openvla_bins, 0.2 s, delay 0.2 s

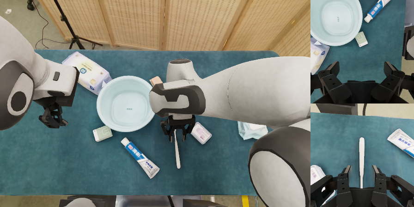R 91 140 802, 3 84 55, -100 7 -4, 40. L -260 14 579, 2 40 92, -5 92 -39, 85. Camera 858, 1 -38 -93

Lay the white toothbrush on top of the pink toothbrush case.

129 141 137 128 128 128 120 128 128 128 128 128 128 255
